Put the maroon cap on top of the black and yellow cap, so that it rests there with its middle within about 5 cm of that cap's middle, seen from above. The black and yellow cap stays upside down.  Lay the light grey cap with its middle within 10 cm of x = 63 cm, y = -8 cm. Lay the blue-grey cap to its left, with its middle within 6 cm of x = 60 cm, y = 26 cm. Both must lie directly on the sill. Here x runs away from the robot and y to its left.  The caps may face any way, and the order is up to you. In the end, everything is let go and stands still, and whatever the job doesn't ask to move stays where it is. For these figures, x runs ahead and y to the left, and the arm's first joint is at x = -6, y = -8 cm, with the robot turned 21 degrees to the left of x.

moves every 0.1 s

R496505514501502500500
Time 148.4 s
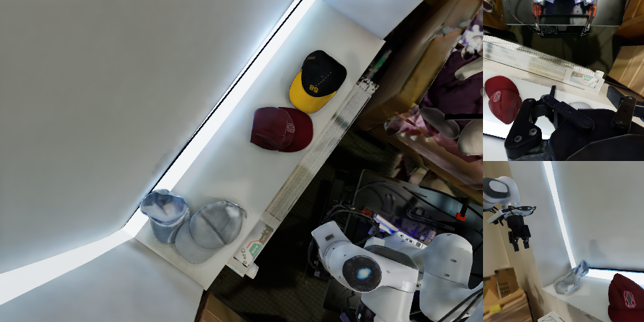C586 R559752204503600498469499405087e673672175

R492511527502503499500
R488516540503505499500
R489514537503504499500
R487514540504504498500
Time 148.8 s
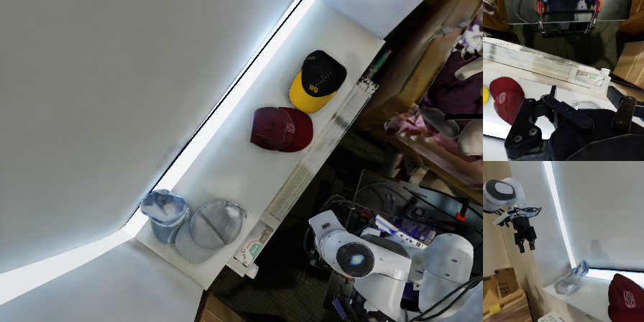C586 R557755210503600499465501406087e670671176

R485513542504503498500
R483513548505504498500
R486510539504503499500
R486511541504503499500
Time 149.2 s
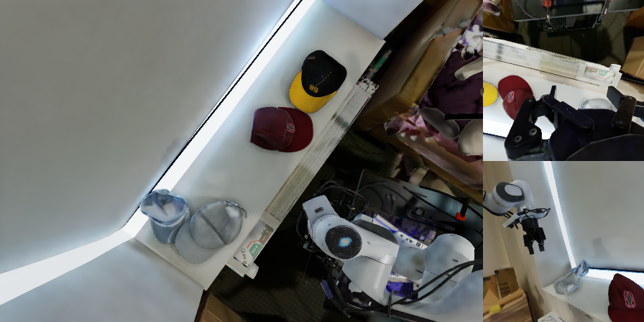C586 R554760221505600502461504408087e662669178

R485512543504503499500
R484513548505504499500
R487510539504503499500
R486512541504503498500
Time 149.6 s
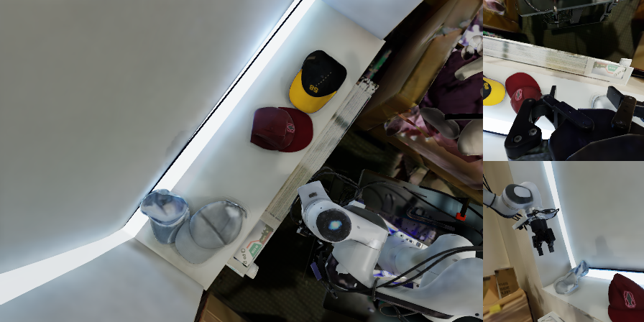C586 R551764232506600505457507410087e654668182

R485513543504503498500
R483514549505504498500
R486511540504503499500
R486512542504504498500
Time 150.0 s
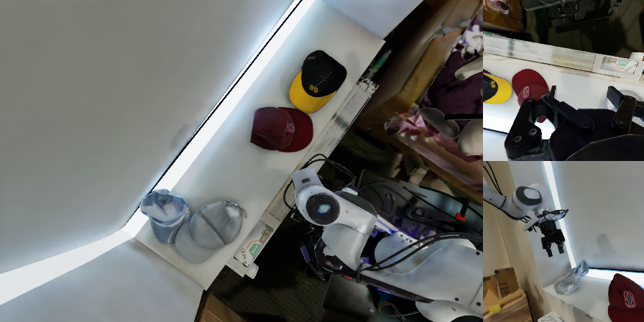C586 R548768242508599507454510412087e646667186

R485513543505504498500
R484514549505505498500
R486511540505504499500
R486513542505504499500
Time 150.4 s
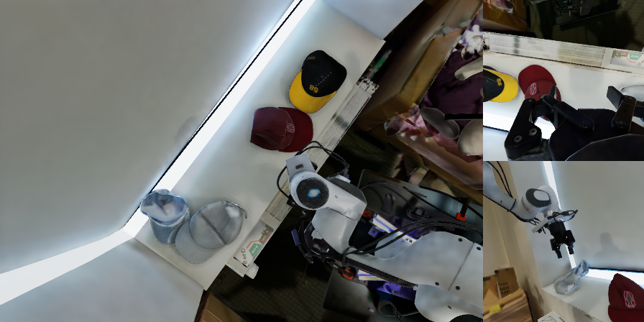C586 R545772253510599509451513414087e638668190

R485513544505505498500
R484514548505506498500
R487511540505505499500
R486513542505505499500
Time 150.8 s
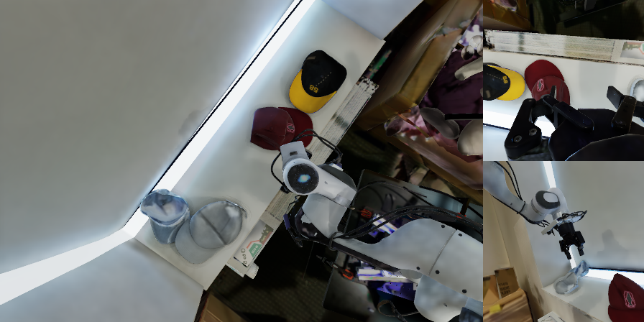C586 R542776263511599512448516416087e630670195

R485514544505505498500
R484515549505505498500
R486511541505504498500
R486514543505505498500
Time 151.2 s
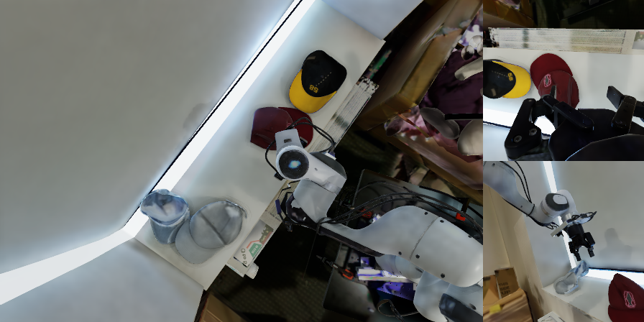C586 R539781273514598514445519419087e623673200

R485515545506505498500
R484516549506506498500
R487513541505505499500
R486517541505505499500
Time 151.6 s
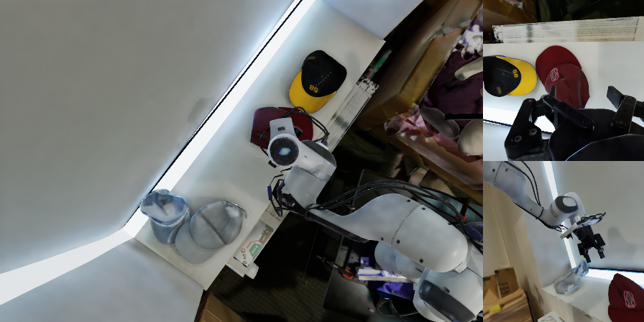C586 R536785282515598516442522422087e616677204

R485518540505504499500
R485519539505504498500
R487516534505504498500
R488517527505503499500
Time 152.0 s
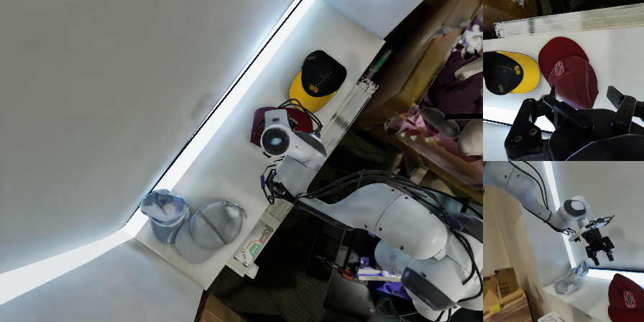C586 R533791292517597518439525425087e609682209

R490516521504503499500
R492515517504502499500
R493513515504502499500
R494511514504501500500
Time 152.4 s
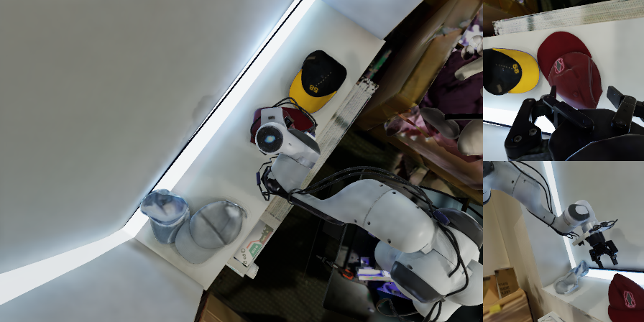C586 R531796294518597519438526426087e605685211

R495509513503501500500
R496508513503501500500
R496507512503501500500
R496507512503501500500
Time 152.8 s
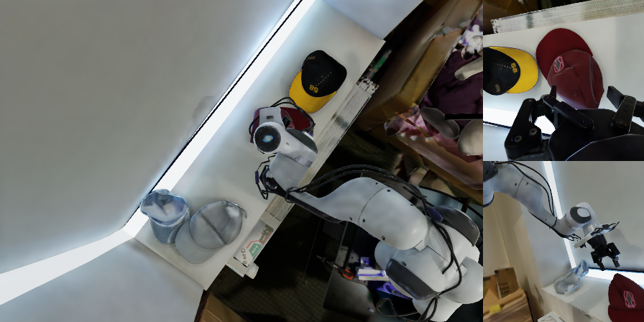C586 R530799295519596519438527426087e604687213

R496505511503501500500
R497503510503501500500
R498501509
R499499509
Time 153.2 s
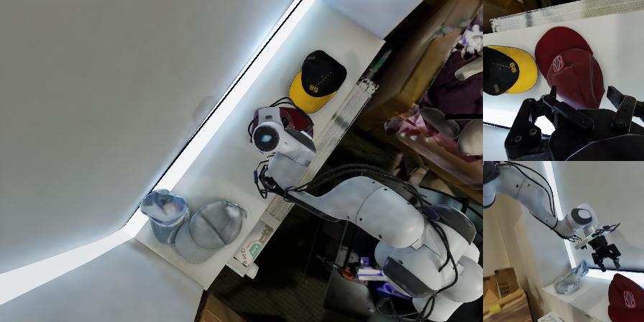C586 R530800296519596519437527427087e603688213

R499499508
R499498508
R499499507
R499500505
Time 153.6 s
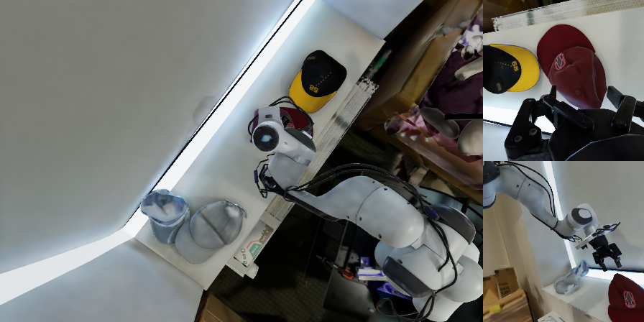C586 R529800298519596521437528428087e602688213

R500501503
R500501501
hold
hold
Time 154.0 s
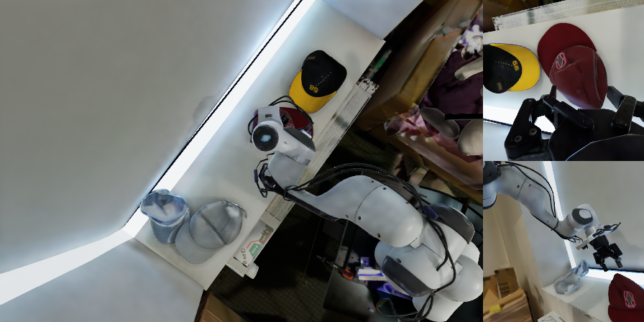C586 R529800298519596522437529428087e602689214

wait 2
R501514501
R502526503
R502529503501500499500
R505531505
R506528505
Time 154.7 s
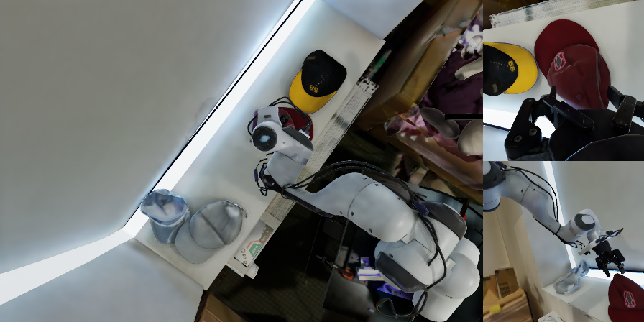C586 R530807299519596522437529428087e600691215

R506523505
R506515504
R505511503
R504509501
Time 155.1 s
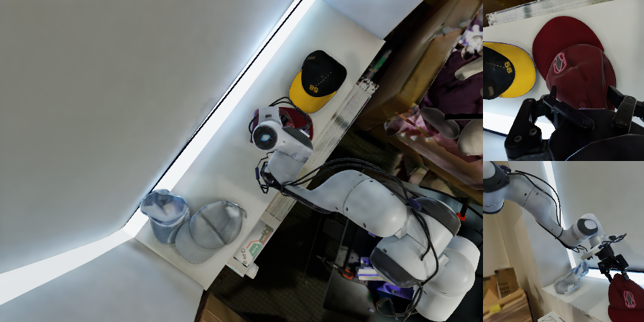C586 R531813301520595522437530428087e598694217

R503507500
R503507500
R503506500
R503505500
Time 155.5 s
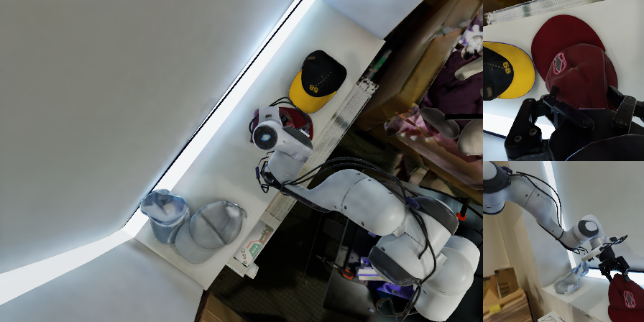C586 R531815302520595522437530428087e598695218

R503504500
R503504499
R503504499
R504505500
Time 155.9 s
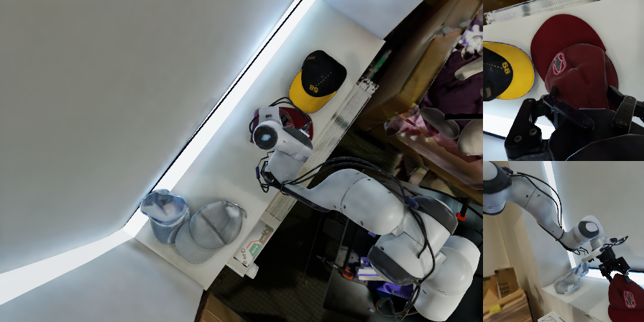C586 R531816302520595523437530428087e597695218

R504507500
R504508501
R504507500
R504506500
R504506499
R504506499
R504506499
R504506499
R504506499
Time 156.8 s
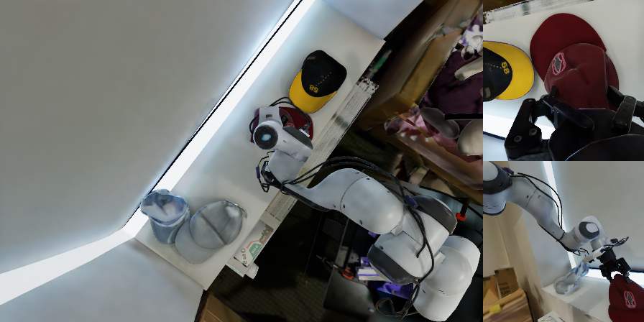C586 R531817302519595523437530428087e597696218

R504506499
R504505499
R504505499
R504505499
R504505499
R504505499
R504505499
R504505499
R504504499
R504504499
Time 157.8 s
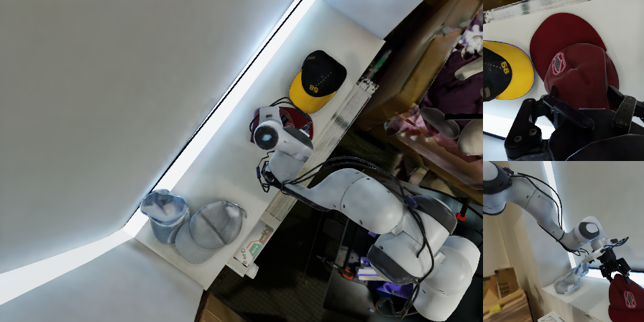C586 R531817302519595523437530428087e597696218

R504504499499500499460
R504504499499500499460
R504505499499500499460
R504505498499500500460
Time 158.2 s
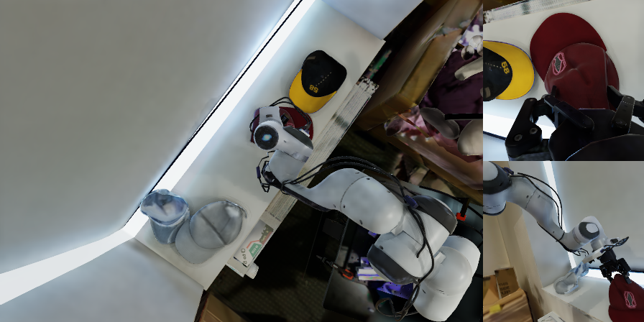C586 R531817302519595523437530428085e597695218

R504505498499500500460
R504505498499500500460
R504505498
R504505498
R504505498
R504505498
R501502498
R499498497
R495493489
R492488482
R492472481
R492456481
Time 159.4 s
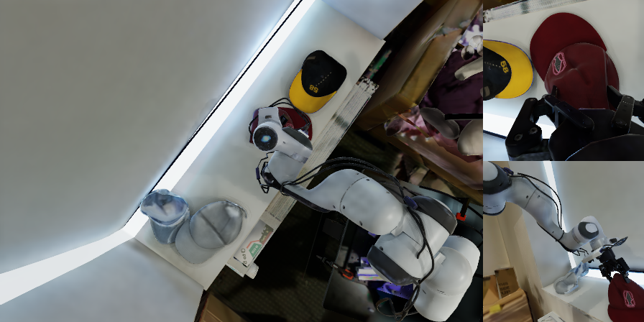C586 R530816301519595523437530428084e597695217

R495441482
R498430485
R507433497499502498490
R515440509499503498490
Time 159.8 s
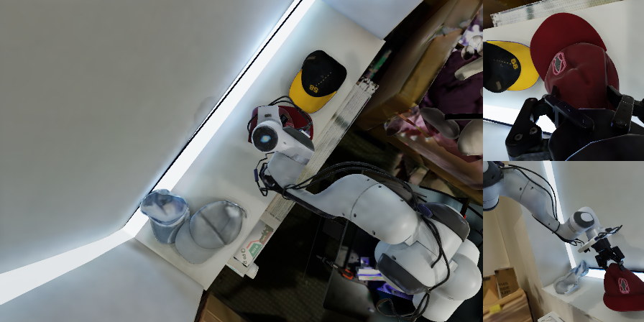C586 R529802301518595524436530429084e601690215

R522458521499505498490
R527472530499505498490
R529483535499505498490
R528487536499505498490
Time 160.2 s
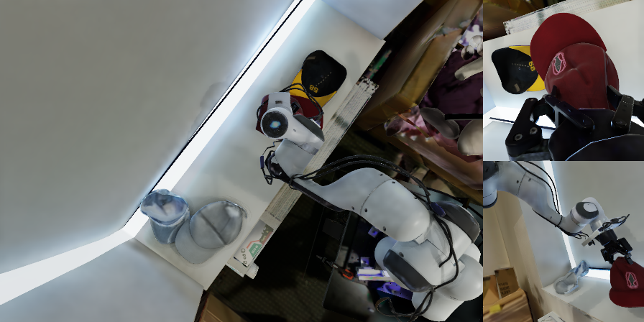C586 R536796309520595524432531434084e604688215

R525489537499505498490
R522489537499505498490
R512490525498503498490
R512490525498503498490
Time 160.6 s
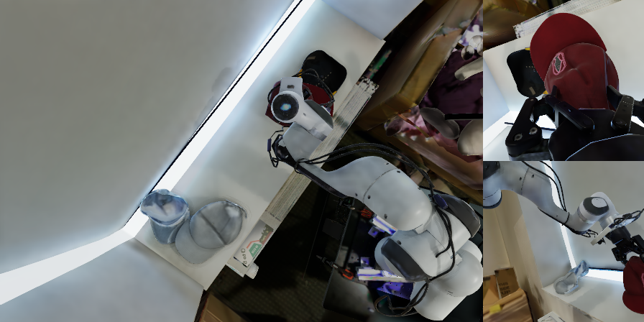C586 R546796322523594524427534440084e605691220

R512490526498503498490
R516489532498504499490
R511489524497503499490
R512489526497503500490
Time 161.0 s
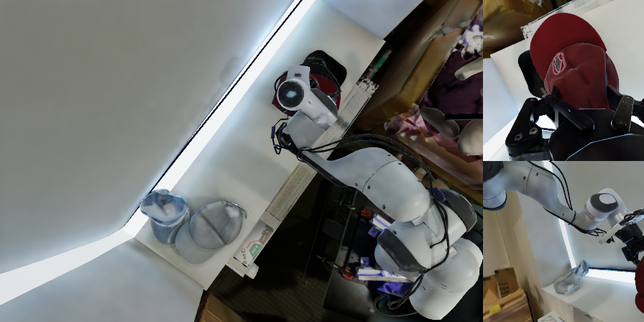C586 R552795330526593525425536444084e604693224

R512490527497504500490
R515490531497505500490
R509490523496504501490
R510491525497504501490
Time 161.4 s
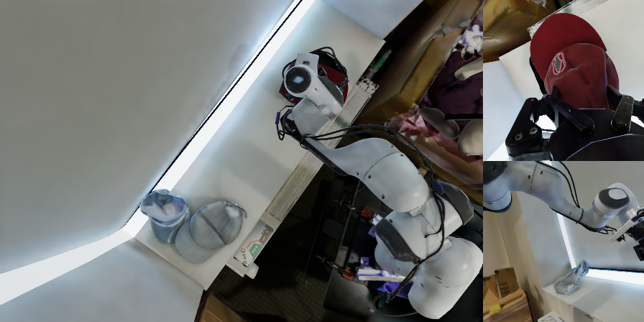C586 R559795340528593525422537449084e605697228

R509490526497504501490
R510490527497504501490
R507490523497503501490
R504493519496501501490
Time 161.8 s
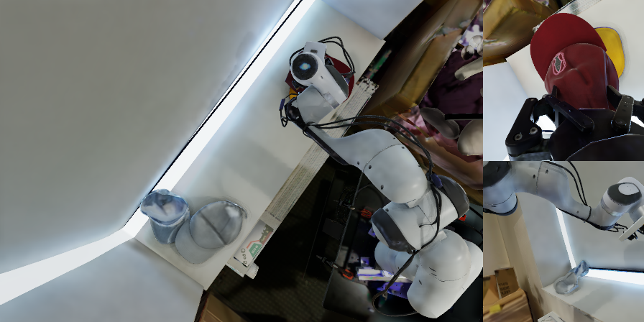C586 R565795349530592524420538454084e605701233

R501495514496500501490
R496494507496499501490
R493497502496499501490
R491499497495499502490
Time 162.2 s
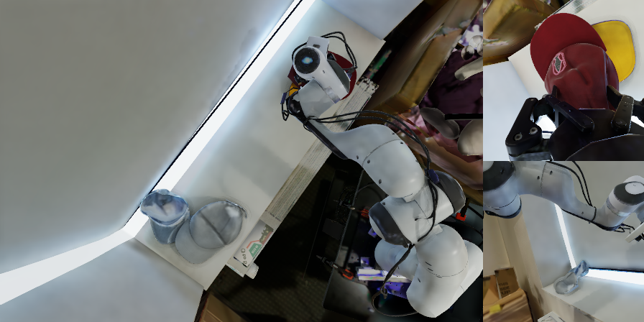C586 R567797353531592524419538455084e605704236

R491497495495498502490
R491498495496498502490
R492498495496498502490
R491499496496498502490
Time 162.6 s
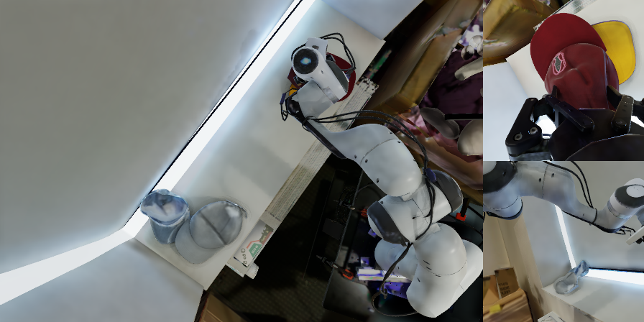C586 R567800353531592523420539455083e604706236

R491497496496498502490
R491497497497498503490
R490498497497498503490
R490497498497498503490
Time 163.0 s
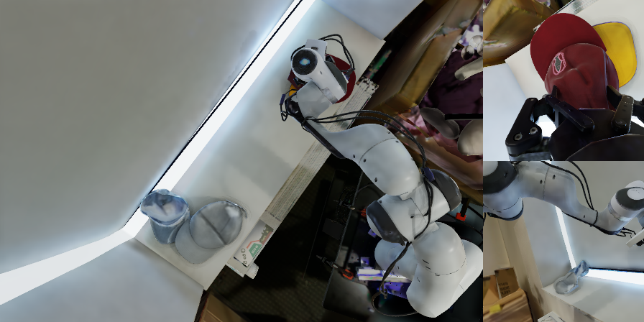C586 R568802352532592522420539454083e604706237

R489495498497498503490
R489493498498498503490
R489491499498498504490
R489491499498498504490
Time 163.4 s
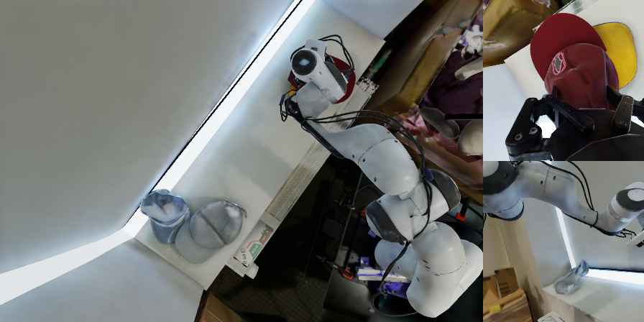C586 R567802352532592522420539454083e604707237

R489491499498499504490
R491492499498499503490
R495493498
R499496498
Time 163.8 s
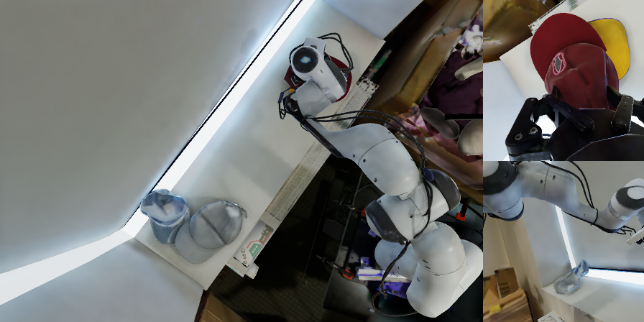C586 R565801353528593522419535453083e604707237

R502498497
R503499496
R502500497
R502500498
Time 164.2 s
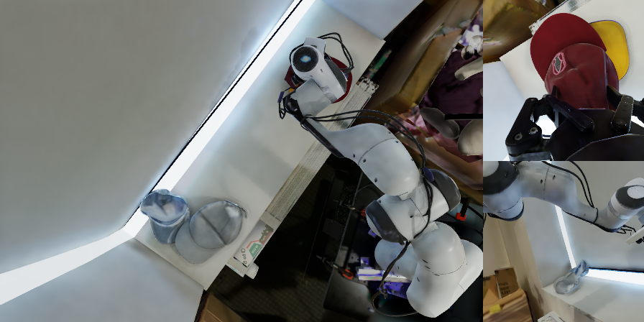C586 R565800352528594521419535453083e604707237

hold
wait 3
R500505500
R500510500
R500510500500500500514
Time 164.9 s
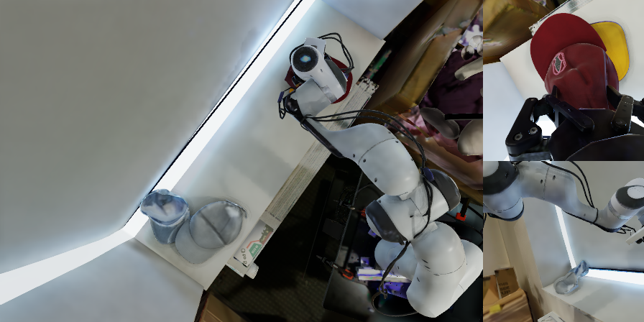C586 R565800352529594521419535453083e604707237

R500510500500500500505
R499508500500500500505
R499506501
R499505501
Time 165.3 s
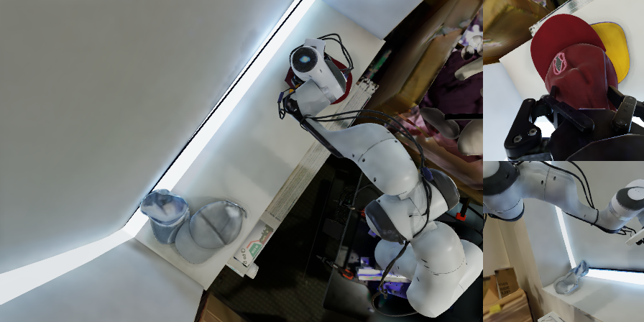C586 R565802352529594520419535452088e603707237

R499505501
R499504501
R499503501
R498502502
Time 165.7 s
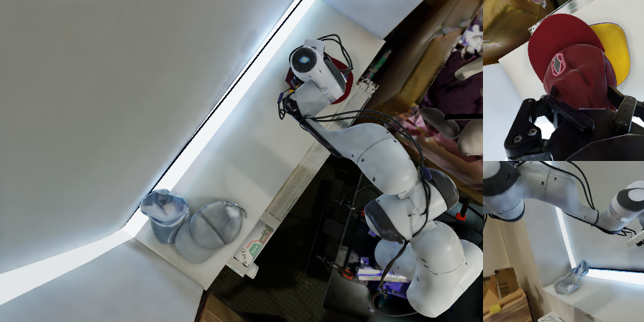C586 R566803352530593520420535452088e603708237

R498500502
R492482498
R487464494
R478453482
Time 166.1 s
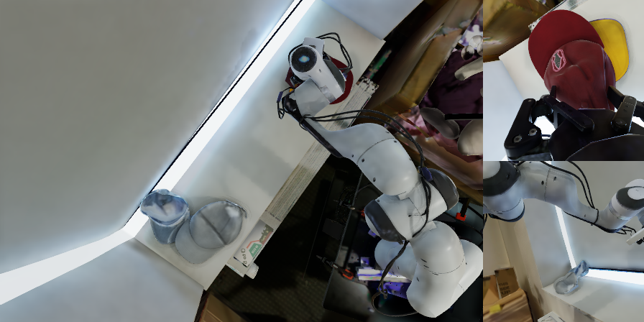C586 R563799353528593522419535452088e603707236

R473448467499500501500
R472460455
R474475448497501501500
R478489444496501501500
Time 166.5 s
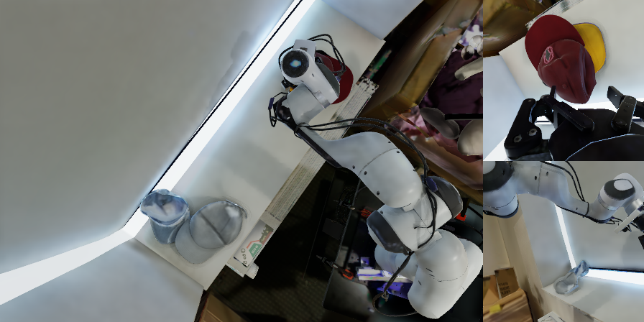C586 R554789346526594523420534451088e602702232

R490497456496502500500
R491498456496502500500
R490497455496502500500
R485496449497502501500
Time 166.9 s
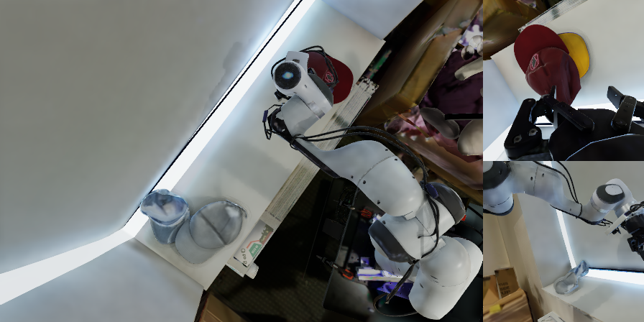C586 R548789336525595520420532449088e602699228

R490495457497502501500
R488495455497501501500
R488496454497501501500
R485498450497501502500
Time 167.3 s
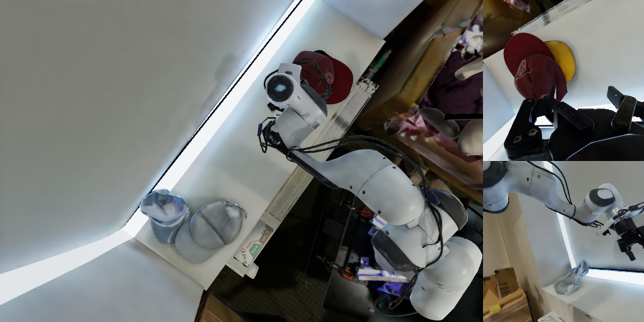C586 R541789325523596518420529448088e601695223

R489498459
R488499457
R487501457499502502500
R483502453498501502500
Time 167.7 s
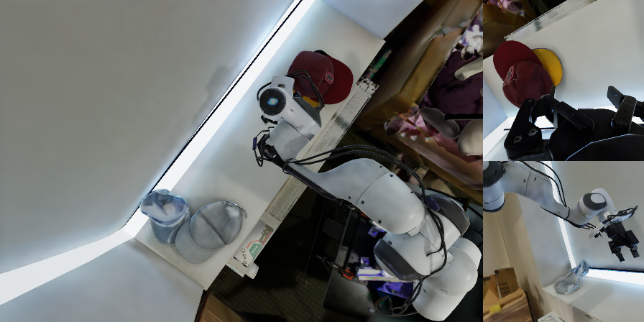C586 R535790315522596516420527447088e601693219

R488501461
R487501460499501502494
R486502459499501503494
R483504454499501503500
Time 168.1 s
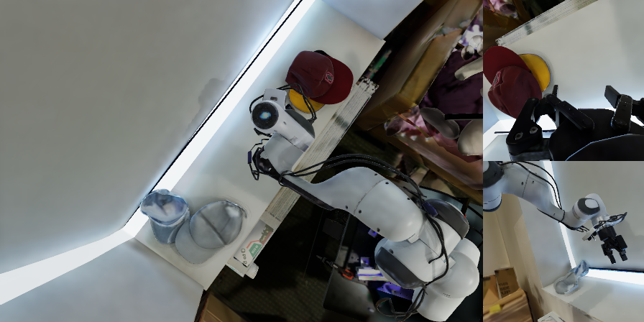C586 R530792306520597515420525446081e601692217

R488502461
R487502460499501502500
R486502459
R483503455498501502500
